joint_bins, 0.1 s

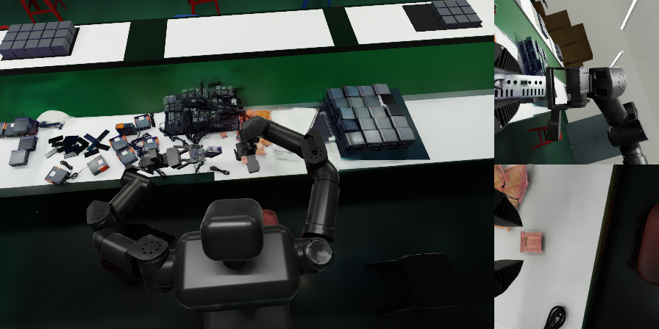R joints 83 -161 -74 -67 29 -45 53, 540 -52 56, 23 6 -97, -19 98 1, 37. L joints -56 55 -77 -77 67 -40 -58, 489 130 210, 10 -99 8, -95 -12 -29, 28. Camera -140 -38 1232, 48 -2 -88, -8 -100 -2

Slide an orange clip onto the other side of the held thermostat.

129 128 128 128 127 129 128 102 127 127 128 129 129 129 123 0
